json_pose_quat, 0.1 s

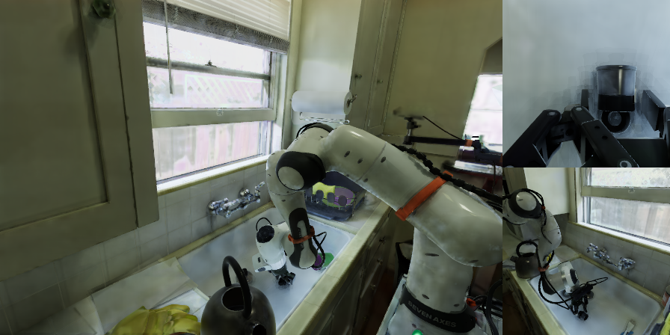R 481 -142 -156, 3 -48 -88, -100 -7 0, 56. Camera 13 621 609, 64 -72 -28, -74 -67 3
{"arm": {"position": [0.481, -0.142, -0.156], "rotation": [0.170, 0.707, -0.662, 0.180], "gripper": 0.056}}

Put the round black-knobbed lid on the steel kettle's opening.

{"arm": {"position": [0.481, -0.142, -0.158], "rotation": [0.167, 0.707, -0.664, 0.176]}}
